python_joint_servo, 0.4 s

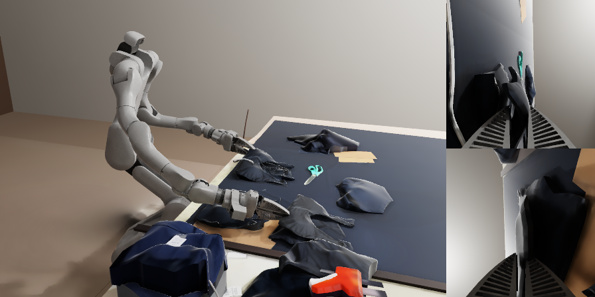R joints -54 -46 -14 -43 134 -26 13, 565 -550 61, 97 1 -24, -24 5 -97, 10. L joints 94 8 -4 -107 -95 29 4, 405 108 66, 87 -45 -19, 17 -9 98, 23. Base. Camera 498 -1950 828, -11 93 -34, 99 12 0
right.servo_j([-0.936, -0.796, -0.244, -0.742, 2.347, -0.447, 0.220])
right.gripper.move(0.010)
left.servo_j([1.634, 0.135, -0.075, -1.860, -1.658, 0.504, 0.061])
left.gripper.move(0.023)
base.move(0.000, 0.000, 0.000)

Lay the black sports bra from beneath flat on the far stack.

right.servo_j([-0.878, -0.788, -0.271, -0.670, 2.335, -0.473, 0.210])
right.gripper.move(0.000)
left.servo_j([1.632, 0.144, -0.079, -1.847, -1.665, 0.516, 0.059])
left.gripper.move(0.000)
base.move(0.000, 0.000, -0.001)
